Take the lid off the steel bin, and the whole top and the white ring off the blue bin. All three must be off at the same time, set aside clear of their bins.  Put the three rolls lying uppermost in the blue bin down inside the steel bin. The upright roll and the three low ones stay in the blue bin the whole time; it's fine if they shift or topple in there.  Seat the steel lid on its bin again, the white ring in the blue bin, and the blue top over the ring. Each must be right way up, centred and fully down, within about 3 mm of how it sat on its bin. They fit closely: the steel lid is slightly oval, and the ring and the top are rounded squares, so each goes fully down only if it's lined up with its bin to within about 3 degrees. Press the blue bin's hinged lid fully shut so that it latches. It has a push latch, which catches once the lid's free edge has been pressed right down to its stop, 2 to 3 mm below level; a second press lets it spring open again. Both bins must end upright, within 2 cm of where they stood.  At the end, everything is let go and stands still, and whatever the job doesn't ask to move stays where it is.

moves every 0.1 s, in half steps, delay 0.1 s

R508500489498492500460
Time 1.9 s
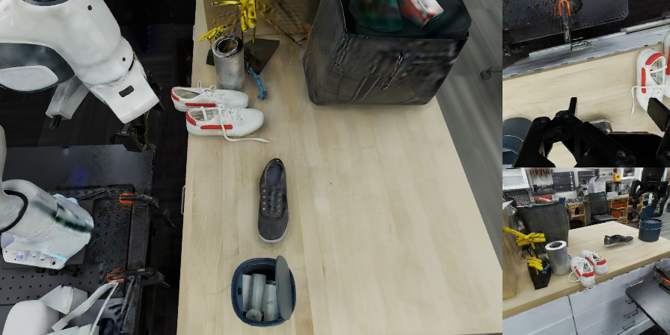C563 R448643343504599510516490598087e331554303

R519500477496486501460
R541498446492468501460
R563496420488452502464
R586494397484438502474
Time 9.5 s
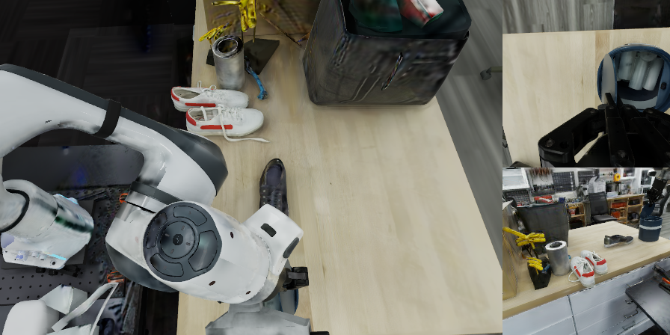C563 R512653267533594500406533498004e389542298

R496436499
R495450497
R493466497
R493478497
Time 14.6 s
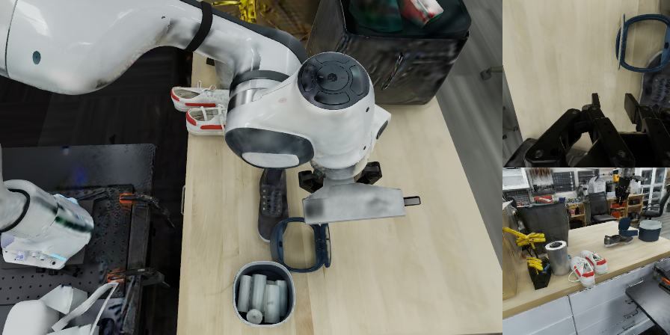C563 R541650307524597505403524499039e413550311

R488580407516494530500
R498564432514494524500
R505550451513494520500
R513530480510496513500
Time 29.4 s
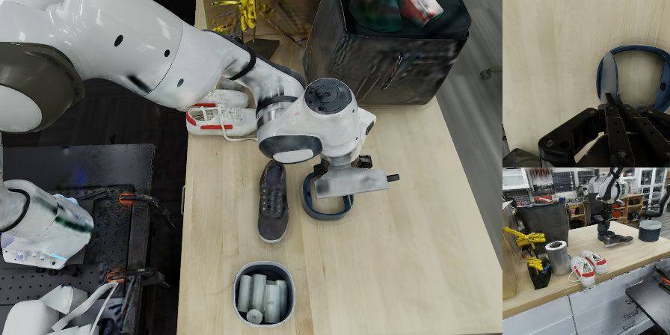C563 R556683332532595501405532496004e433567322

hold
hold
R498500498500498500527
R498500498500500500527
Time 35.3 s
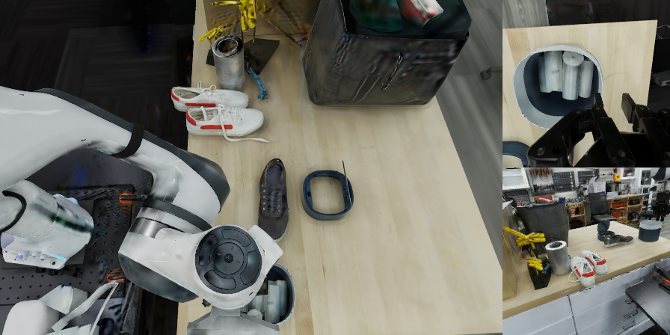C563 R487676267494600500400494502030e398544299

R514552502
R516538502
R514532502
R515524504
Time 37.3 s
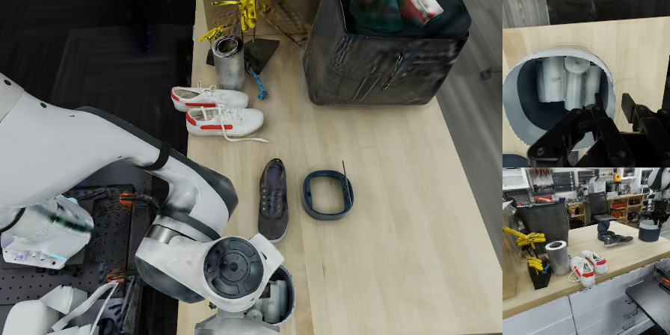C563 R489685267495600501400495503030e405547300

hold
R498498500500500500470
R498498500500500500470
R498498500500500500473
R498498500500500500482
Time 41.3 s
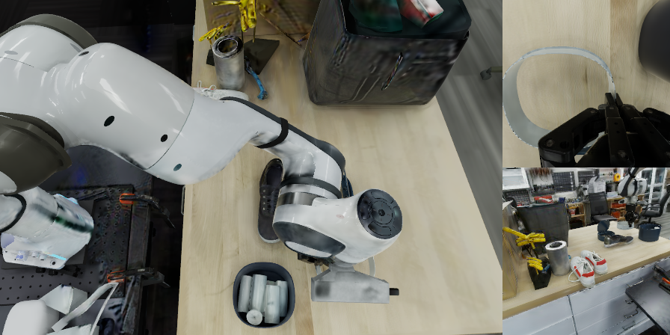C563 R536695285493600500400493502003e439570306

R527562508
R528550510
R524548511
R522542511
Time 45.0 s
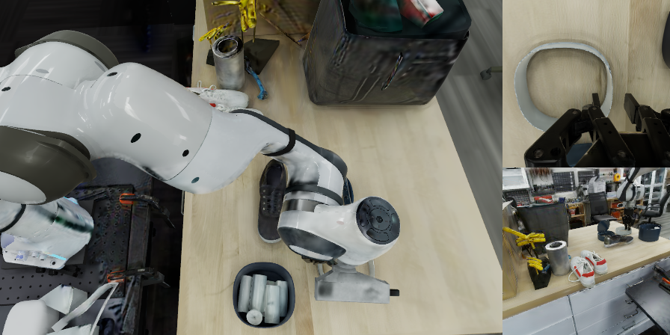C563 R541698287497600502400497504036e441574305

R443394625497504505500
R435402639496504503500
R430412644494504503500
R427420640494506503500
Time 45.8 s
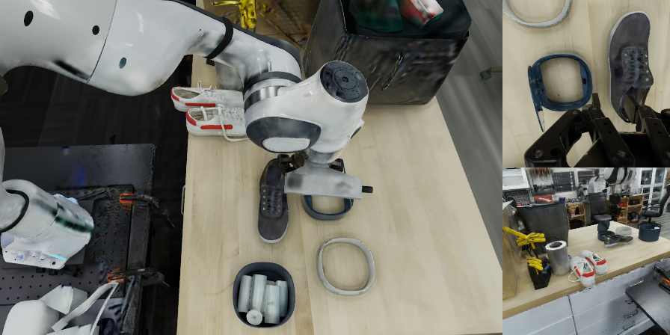C563 R527672330498600503400497509036e421555316

R434482647494508503500
R436488647494508501500
R439492648494506501500
R443494648494506499500
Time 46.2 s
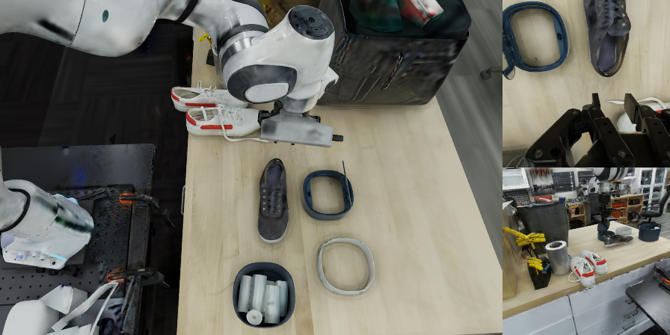C563 R517669356497600503401497512036e415553321

R447494649494508499500
R451494649495508497500
R455488650495508497500
R464484653495508497500
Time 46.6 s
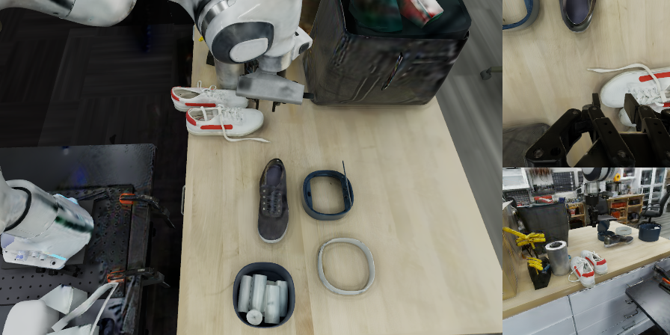C563 R506668380497600502401497515036e412552326

R468480656495508497500
R470480658493508497500
R471480660494508499500
R471478660494508499500
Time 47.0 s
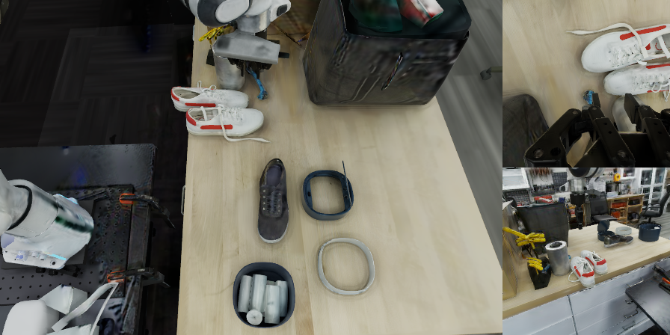C563 R497663404499600503402499519036e410553332

R476478653492508501500
R479478647492508501500
R493484616492506501500
R503492591494504499500
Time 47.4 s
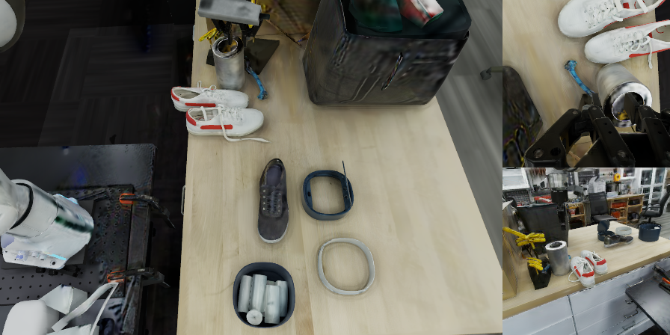C563 R488657426500600503402499522036e410556339

R514502553494504499500
R520510527492502499500
R520512511492502501500
R519512507492502501500
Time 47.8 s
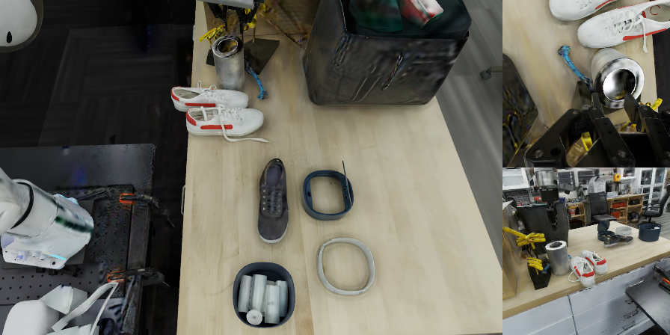C563 R487656435500600503403499523036e412559343

R517510506494500501500
R517510506494500499500
R517508508
R513502508
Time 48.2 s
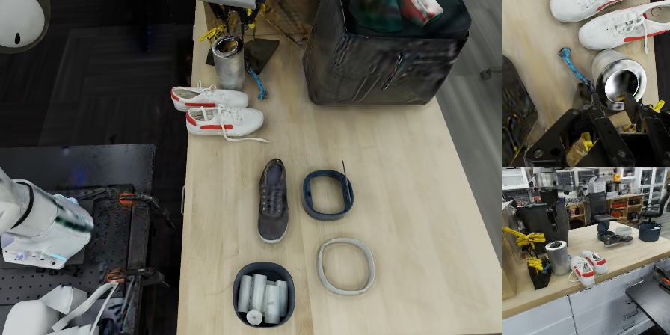C563 R488657434499600501403499523036e413561344

R507498507
R503494506
R500494502
R500496498
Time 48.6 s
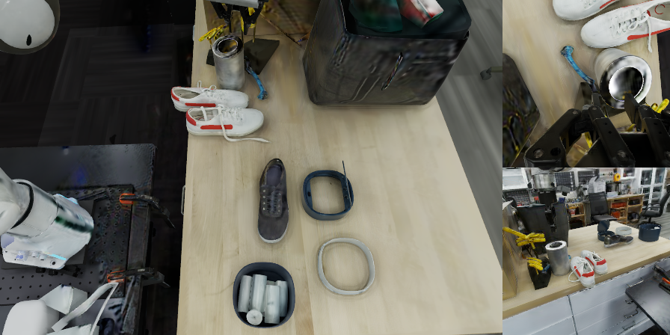C563 R489658436500600500403500523036e414562346

R499498496
R499500494
R499500494
R497500496
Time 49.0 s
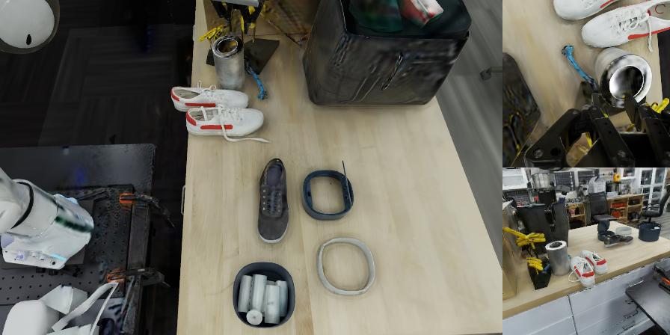C563 R490657436500600500403500523036e414562346

R497500496
R495500497
R495500497
R495500497
R497500496
R497500496
hold
hold
R500496498
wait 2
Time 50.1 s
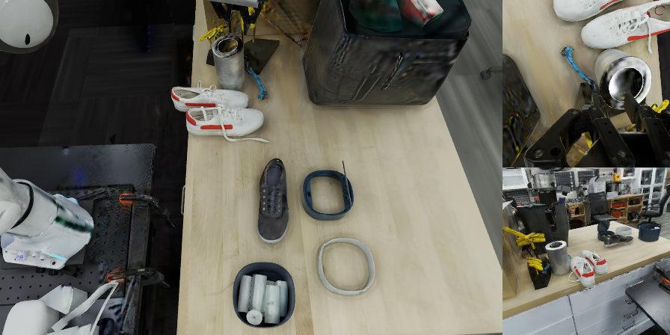C563 R489657435500600500403500523036e414562346

hold
hold
hold
R501520504
R501536504
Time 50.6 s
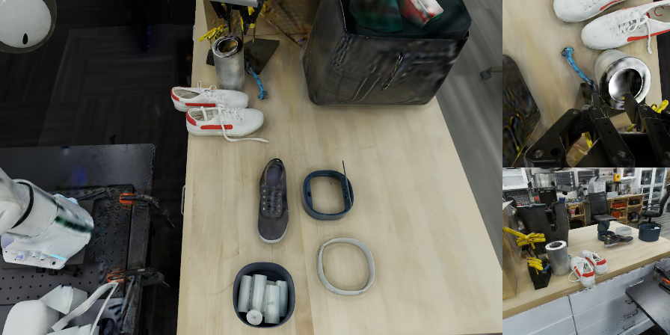C563 R489657435500600500403500523036e414562345

R501562506
R501582506
R505576507
R507564509
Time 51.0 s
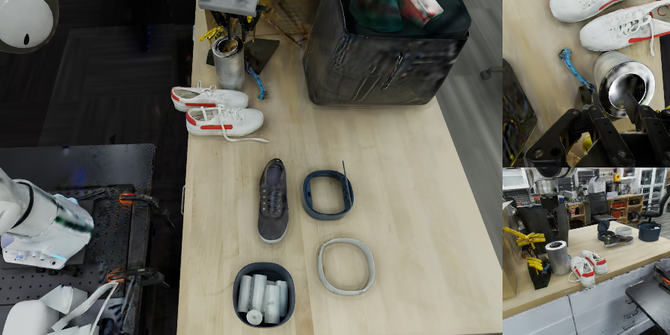C563 R488664434500600500403500523036e414562346

R510546511
R510534511
R510524511
R510518511
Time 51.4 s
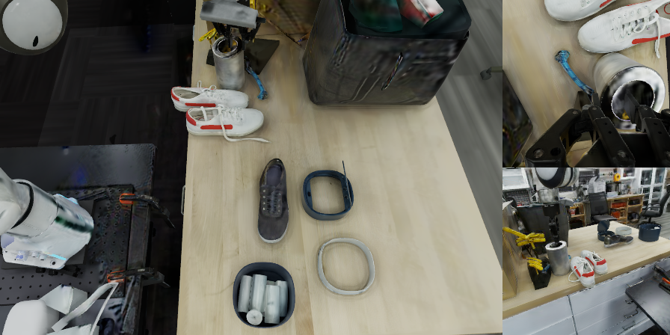C563 R488671434500600500403500523036e415564347

R509512509
R509510509
R509510509
R509510509
R509510509
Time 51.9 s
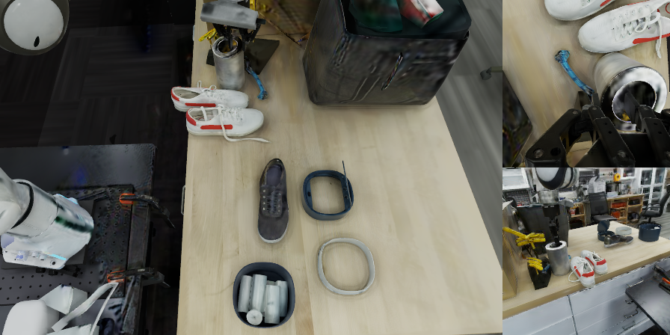C563 R488671435500600500403500523036e416564347

R507508509
R505504507
R505500507
R503498506
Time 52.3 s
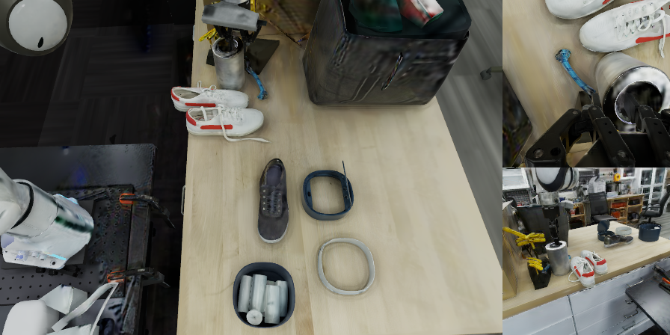C563 R489673435500600500403500523036e416565348

R501498504
hold
hold
hold
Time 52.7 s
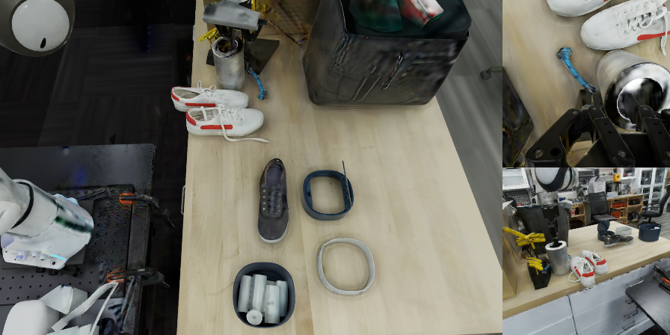C563 R489673436501600501403500523036e417566348

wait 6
R499500496498500502464
R500500498498500502464
R500498498500500502467
R502498500500500500476
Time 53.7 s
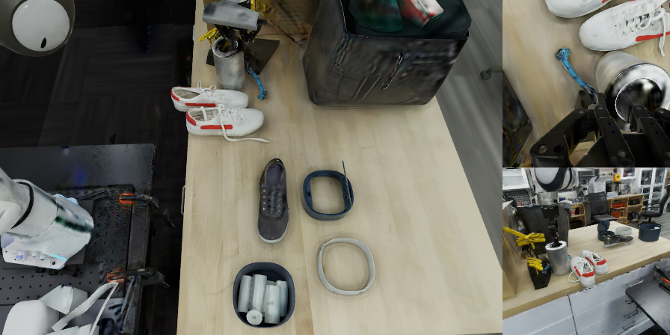C563 R489673436500600500403500523021e417566348

R502500500500500500482
R502500500500500500482
R502498500500500500482
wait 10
R500488500
R500476500
R500452500
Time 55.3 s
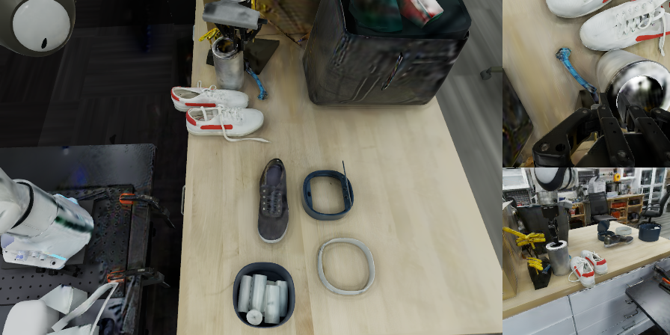C563 R489672436500600500403500523018e417566348

R498432498
R493430481
R489436463
R483462422
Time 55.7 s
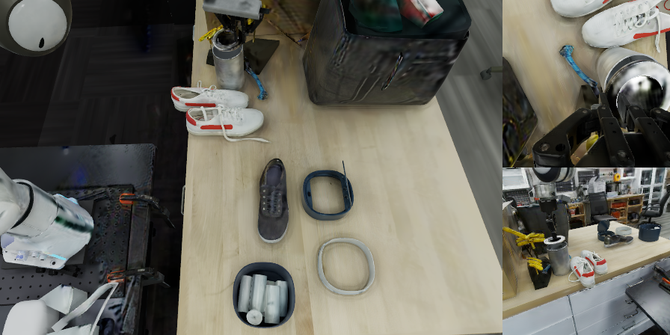C563 R490665436500600500403500524018e416564347

R475488386
R467506345
R462514324
R456516310
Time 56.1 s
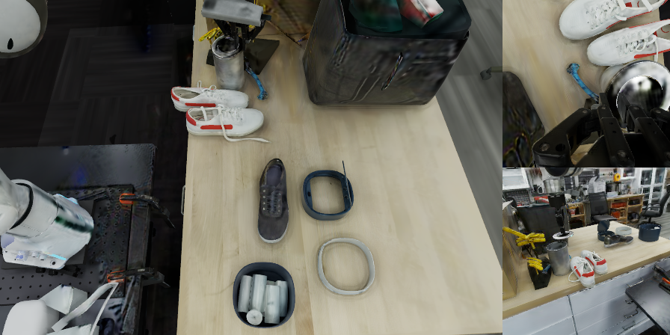C563 R491663422499600498403500524018e413558340

R452514307506498499490
R448514307508498499490
R448512307508498499490
R448516309508500497490
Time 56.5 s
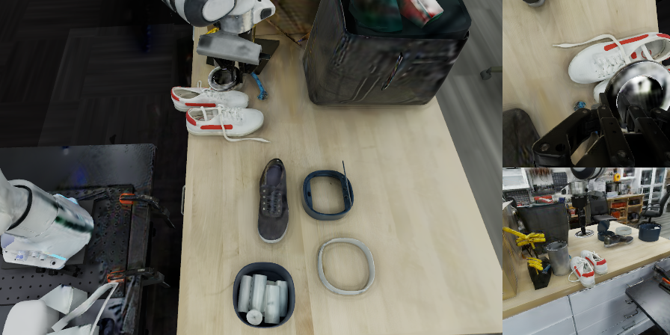C563 R489666396499600497403499524018e406550328

R449518313510500497490
R450540323510500497490
R452558333510500497490
R455594359510500497490
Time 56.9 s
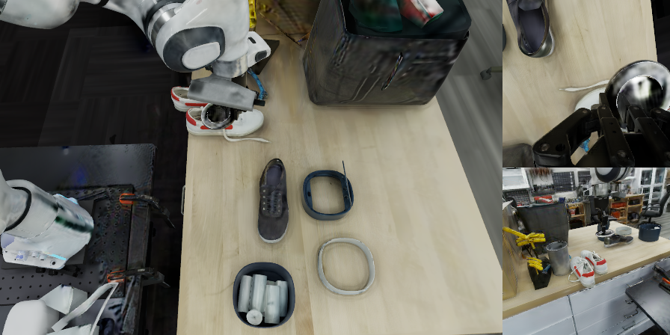C563 R485671369498600497403499524018e398545319

R461620382508500497490
R467640412508500497490
R474652431508500497490
R483640454506500497490
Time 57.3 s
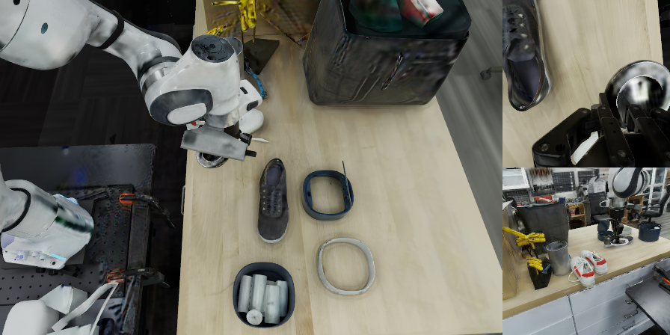C563 R481688352499600498403499523018e400546317

R491622467
R497586478
R500558486
R505536489
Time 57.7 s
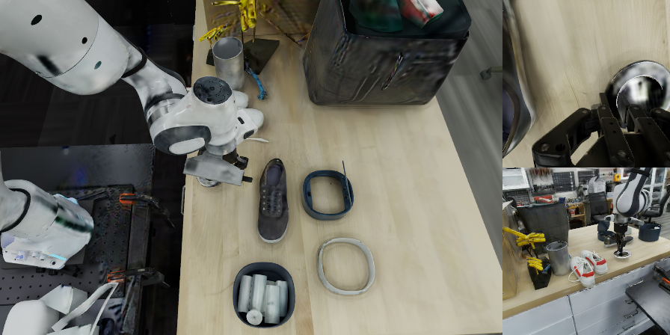C563 R479705348498600499403499523018e412551321

R507524491
R507514491
R505508491
R505504489
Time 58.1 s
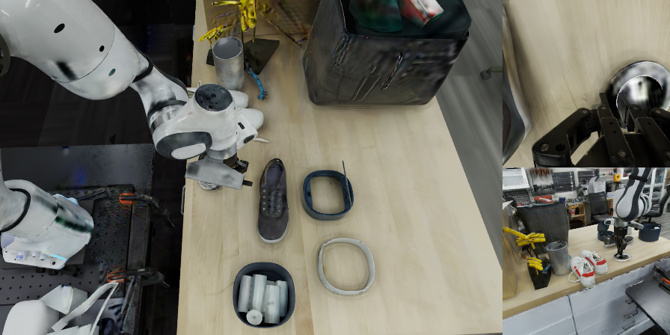C563 R479709348498600499403499523018e415553322

R503502490
R501500490
R497500490
R495500491
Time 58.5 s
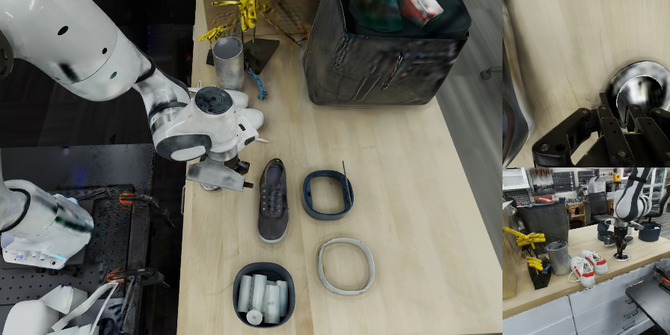C563 R480710347500600500403500523018e416553322

R493500493
R493500493
R493500493
R493500493
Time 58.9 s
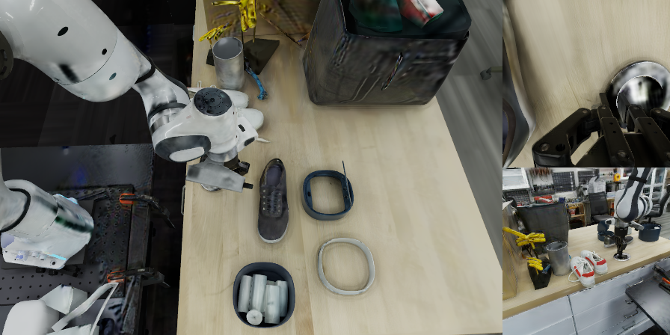C563 R480710347500600501403500524018e416553322

R493500493500500500516
R493500493500500500516
R493500493500500500516
R495498495500500500509
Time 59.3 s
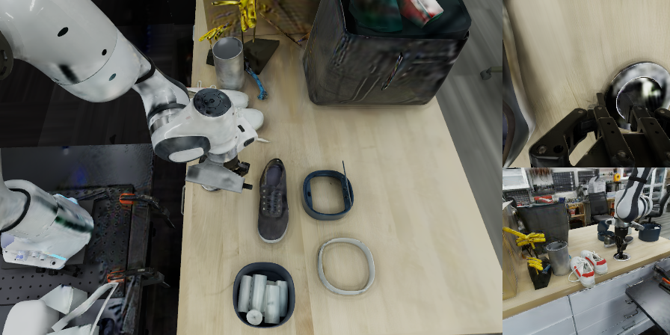C563 R480710347500600501403500524030e416553322

R493498497
R494498499
R494498499
R494498499
R496498499
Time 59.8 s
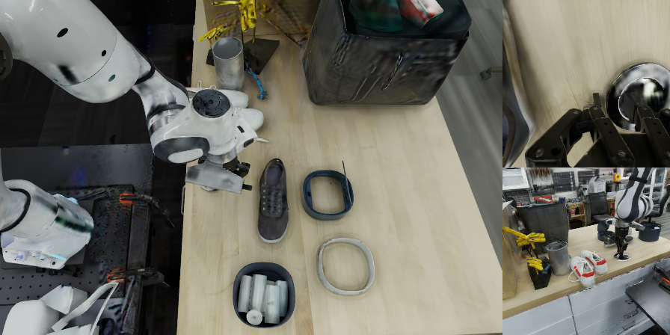C563 R480710346501600501403500524035e416553322

hold
hold
hold
hold
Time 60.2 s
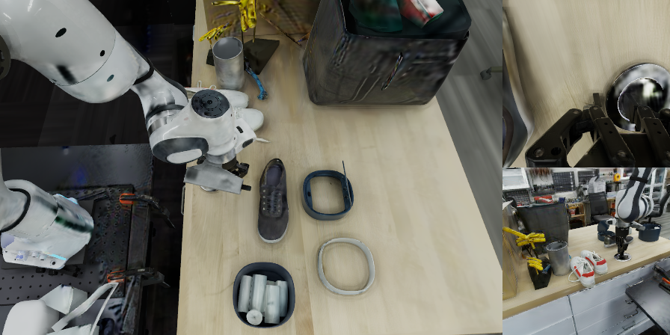C563 R479710346500600501403500524035e415553322

R500480500
R502464500
R506432489
R509404478498498500500
R517372451497496496500
R522352430497494494500
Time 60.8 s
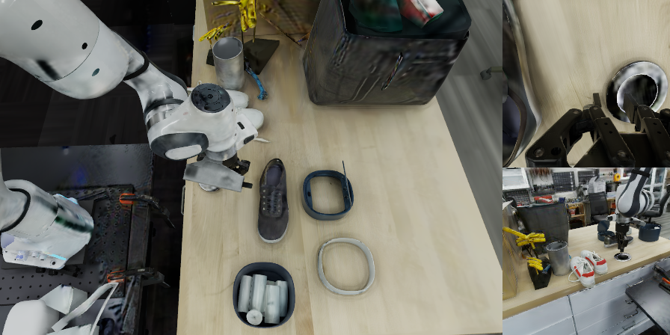C563 R480703345500600501403500524035e410550319

R529346405497492490500
R531350390494492489500
R536384370494490487500
R540420355494488487500
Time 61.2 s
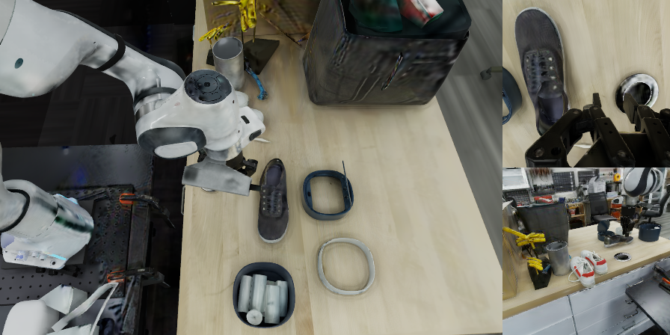C563 R486682332505600501402505521035e395543310

R544472346494486487500
R550512341494486487500
R558538342494486485500
R566554345494488485500
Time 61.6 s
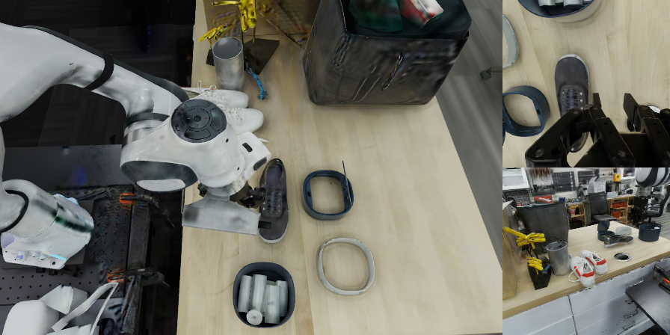C563 R492676309512599500402512515035e390542305

R573552346494488485500
R578544343494488485500
R585524348494488485500
R586508352494488485500
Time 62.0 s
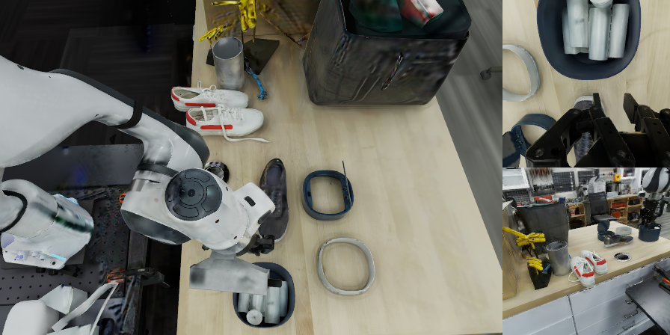C563 R498682285520598500402520509035e398544303

R576498382494490487500
R564494412497492490500
R552498454497494494500
R540502484497496496500
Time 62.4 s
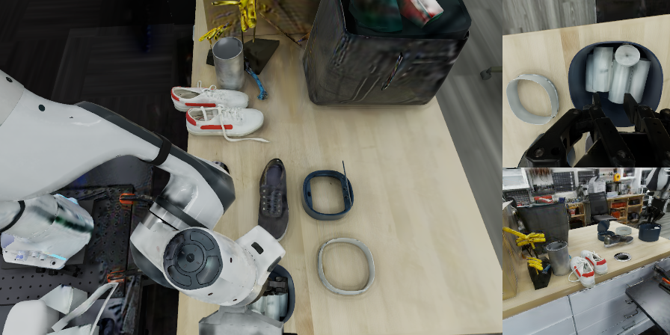C563 R504681267526596499404526505035e404546300

R532504499
R529506504
R527504502
R526504498
